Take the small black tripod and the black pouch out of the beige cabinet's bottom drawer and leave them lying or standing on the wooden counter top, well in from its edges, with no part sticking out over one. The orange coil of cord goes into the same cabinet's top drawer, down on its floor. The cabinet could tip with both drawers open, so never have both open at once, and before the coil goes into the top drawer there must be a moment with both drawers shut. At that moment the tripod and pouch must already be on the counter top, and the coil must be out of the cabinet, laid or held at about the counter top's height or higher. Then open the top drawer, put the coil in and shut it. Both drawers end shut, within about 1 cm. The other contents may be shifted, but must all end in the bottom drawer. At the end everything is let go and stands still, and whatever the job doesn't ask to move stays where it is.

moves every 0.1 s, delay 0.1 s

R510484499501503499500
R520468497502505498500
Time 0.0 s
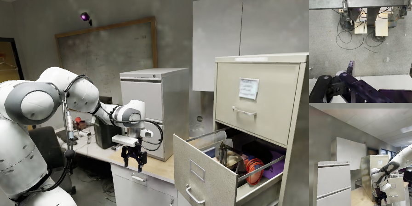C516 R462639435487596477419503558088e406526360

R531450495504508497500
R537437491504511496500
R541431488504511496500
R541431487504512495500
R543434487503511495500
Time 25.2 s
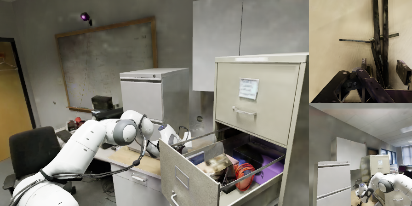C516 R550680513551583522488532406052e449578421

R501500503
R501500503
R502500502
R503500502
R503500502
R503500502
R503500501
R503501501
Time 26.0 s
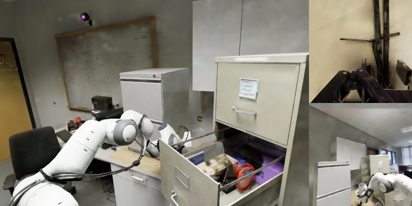C516 R549680514551583522488532406052e449578421

R502501501
R502502501
R501502501
R501502501
R501502501
hold
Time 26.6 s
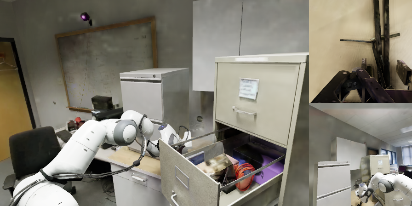C516 R550680514551583522488533406052e449578421

hold
hold
hold
hold
R497480498501501500500
R495460496
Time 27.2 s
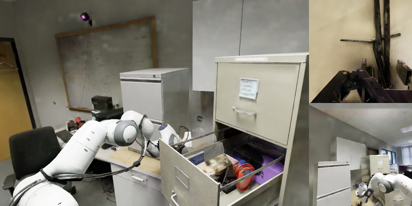C516 R550680514551583522488533406052e449577420

R491439490505509503500
R487424482508516505500
R481420473510521508500
R476421467511523510500
R472427463512524511500
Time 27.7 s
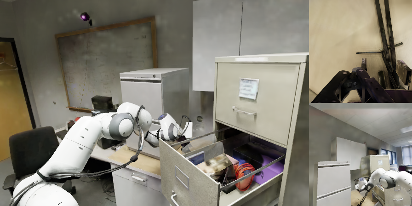C516 R552652513554581523470543415052e445564414

R470432461513525512500
R471437458513525512500
R472440456513525512500
R475444454513525511500
R476447452513525511500
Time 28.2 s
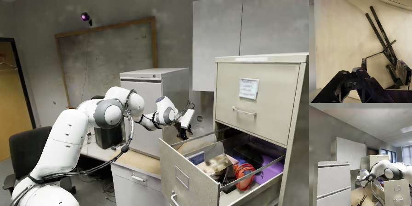C516 R548629504553582521445551434052e438550405

R478452451514525512500
R479455450514525512500
R481460448515525512500
R483463447515525511500
R485468446515524512500
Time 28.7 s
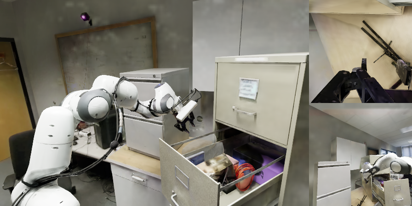C516 R548608487552584518423555467052e432539393

R487472446515524512500
R490477447515523512500
R493480448515522511500
R492488459512517509500
R495491460512517509500
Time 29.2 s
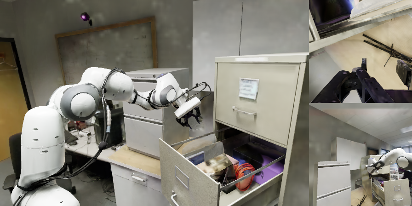C516 R550598472550585517414551495052e428534384

R497493459513518510500
R496496466512515509500
R501496462512515509500
R503496460513517509500
R501498466511514508500
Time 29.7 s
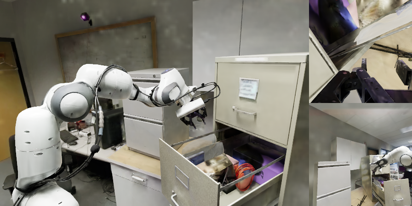C516 R554594459548586518413545518052e427532379

R504501464512516508500
R506504463513517509500
R504506468512515508500
R508511466512515508500
R510515466513517508500
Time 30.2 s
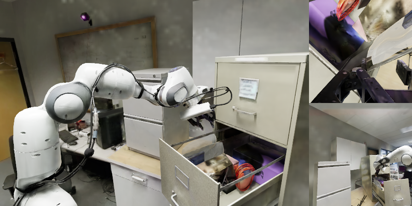C516 R561593447547587518416537540052e428531376

R508515471512515508500
R513519471513516507500
R518522472513517507500
R518523475512515506500
R523526475512516505500
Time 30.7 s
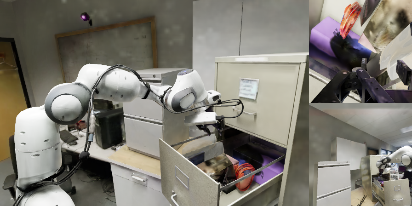C516 R567598435543588519424524560052e430532375

R526527475512517504500
R525525478511516504500
R528526477511517504500
R529525479511517504500
R530524480511516503500
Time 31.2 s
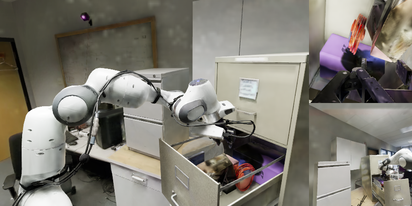C516 R576608425541589521437511577052e436535378

R525518486509512502500
R523516490507510501508
R520514495506508500508
R518513497506507500506
R516512497505507500500
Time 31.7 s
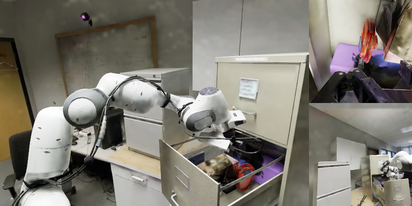C516 R581614421541589522444506583061e441538380

R515511497505506500500
R513508498505505500500
R512507498505505500500
R511506498505504499500
R511506498504504499500
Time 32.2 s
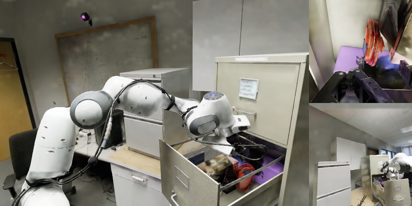C516 R585618420541589522449503586060e444540382

R510505499504504499500
R508503500504503499500
R506501501504502499500
R505500501504502499500
R504499500503502499500
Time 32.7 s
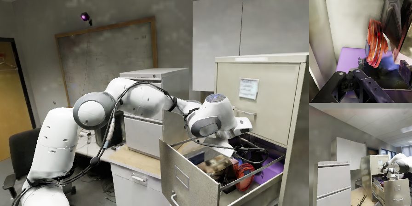C516 R586620420541589522450502586060e445541383

R504499500503502499500
R503500500
R502500499
hold
hold
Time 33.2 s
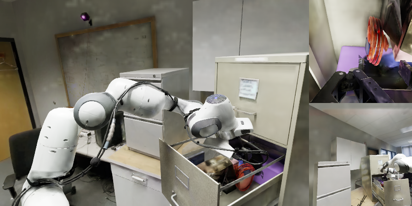C516 R587619420542588523452500588060e446542383

hold
hold
R506513503
R512526507500499501500
R512525506
R516529508
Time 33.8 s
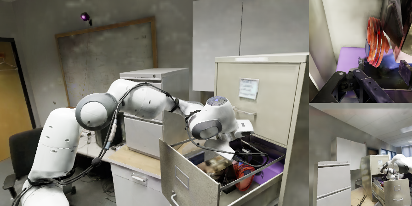C516 R588624421541588524452499588060e448543384

R518528509
R518527510
R517526510
R516525510
R516524510
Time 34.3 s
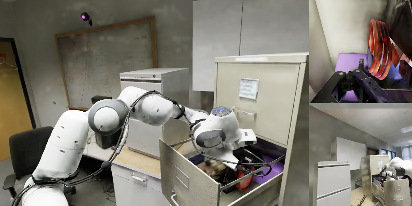C516 R593635423541588523452499588060e454549387

R512516508500498500460
R509508506500498500460
R506501504500498500460
R503497504501499500460
R501497504501499500461
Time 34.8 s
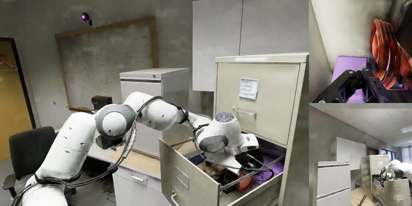C516 R596639424541588523451500587031e458553389

R500498503501499500470
R500498503501499500470
R499498503501499500470
R499498503
R499498502
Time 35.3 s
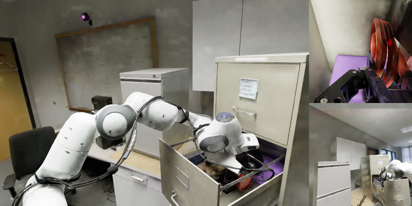C516 R596639425541588524450500587031e458553389

R499498501
R499498500
R495489497
R491480494
R490471488499500500490
R488463481
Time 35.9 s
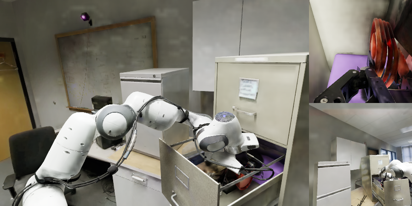C516 R596636425541588525450499587031e456551387

R486453467496501500490
R485446455493502499490
R476440455492503499490
R465437460493505500490
R451438477495506501490
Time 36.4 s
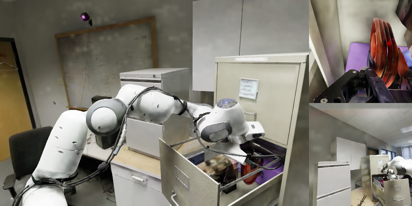C516 R596618413544588520451505587031e450545383

R441440491497506502490
R434446506499507502490
R431451513501508503490
R433455520502508502490
R437457524502509502490
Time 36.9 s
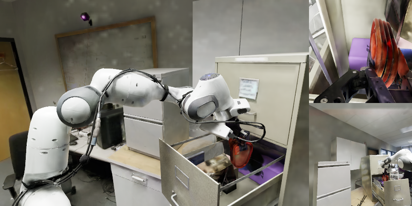C516 R579596417544588516457506590031e436535376

R442458528502510502490
R447458531502510501490
R453461533502510500490
R459463533501511500490
R472475520500509500490
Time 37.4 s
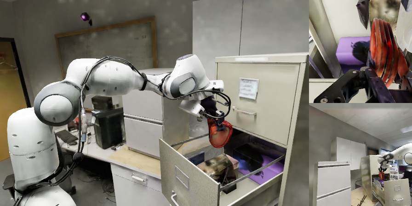C516 R561580432544588515465501594031e426530370

R485485507499507499490
R495494496499505499490
R500498491498504499490
R500499491498504499490
R500499491498503499490
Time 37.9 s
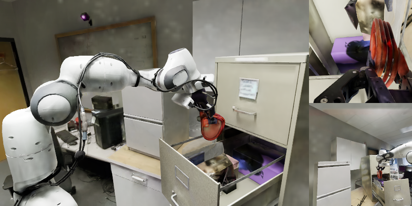C516 R558576436545588514469501595031e424529369

R500499492498503499490
R498499495
R497499499
R496500501
R497501502
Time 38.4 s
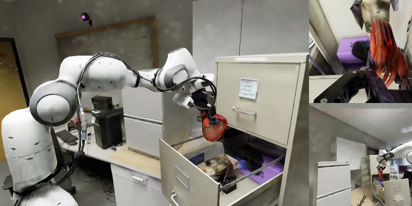C516 R558576434546588512471502596031e423529369

R498502501
R499502500
hold
hold
hold
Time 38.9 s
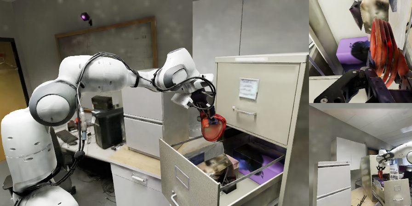C516 R558576434545588512471502596031e423529369

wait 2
R495492512501502499490
R489485524501504499490
R486481530501505499490
R483480537501507500490
R483481540501508500490
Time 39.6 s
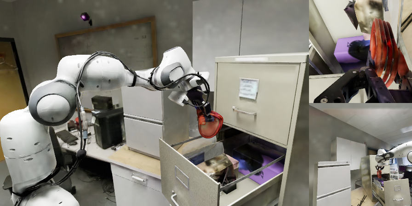C516 R553573441547588512474501597031e422529369

R483483542501509500490
R491488531500507500490
R493497533500508500490
R495505535500509500490
R493511541499510500490
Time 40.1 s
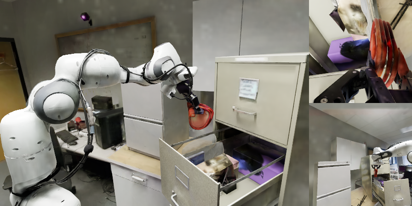C516 R545569454547587510484497599031e422529372

R496510534499508500490
R498517533498508500490
R500524531498509500490
R499531532498510500490
R501525526498508500490
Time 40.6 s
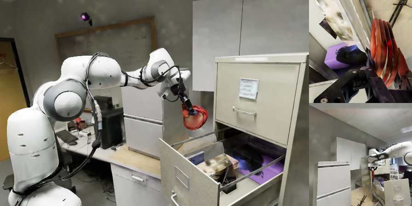C516 R540577465548588505493498600031e423531378

R503529525499507500490
R505532523499508500490
R507537525499509499490
R508530521499506499490
R509535523499506499490
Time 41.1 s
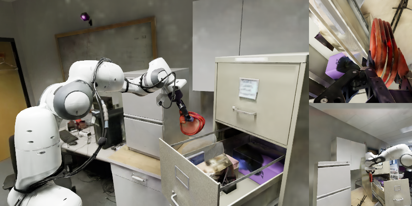C516 R539587471547588500502499600031e424533384

R509538522499507499490
R510543523499508499490
R510534519499506499490
R511537520499506499490
R513538520500506498490
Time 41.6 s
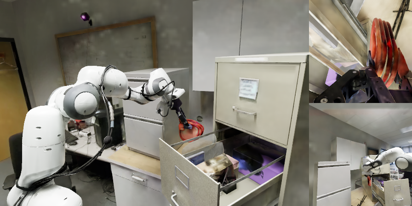C516 R539600476547588496509500600031e427536391

R513543521500507498490
R513534518499506499490
R513538518499506499490
R515539518499506499490
R515545520499507499490
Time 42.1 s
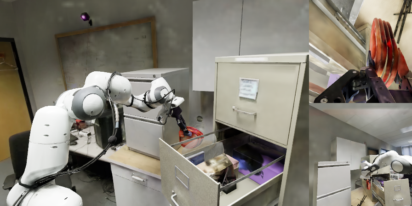C516 R540613481547588492516500599031e429540398

R514536517499506499490
R515539518499506499490
R516541518499506499490
R517547519499507499490
R515538516500505499490
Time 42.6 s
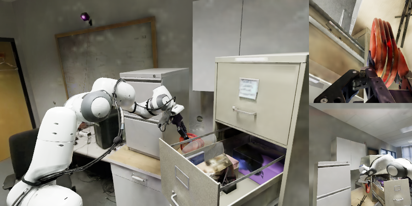C516 R541626485547587488523501597031e432546405

R516542516500506500490
R516544516500506500490
R517549516500507500490
R516541513500505501490
R516545513500505501490
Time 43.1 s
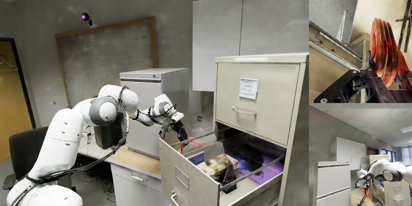C516 R543639489548586483529503596031e435554412

R516548512501506501490
R517553512501506502490
R515545510502505502490
R514548508502504502490
R513551507502503502490
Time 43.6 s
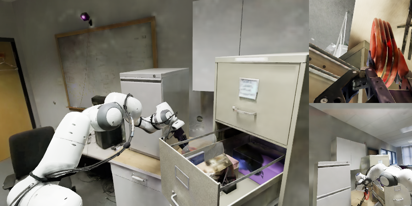C516 R546654491548586480533503594031e438563418

R512553506502503502490
R510554505502503503490
R510553504502503503490
R509545503502502503490
R509538502502502503490
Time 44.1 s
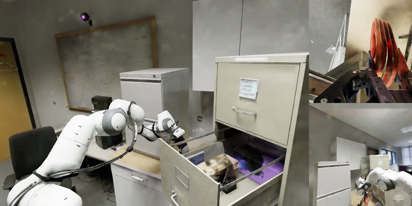C516 R546667492548585480534503594031e440569422

R508528501502502503490
R507520501502502503490
R507515501502502503528
R506513501502502503528
R506513500502502503528
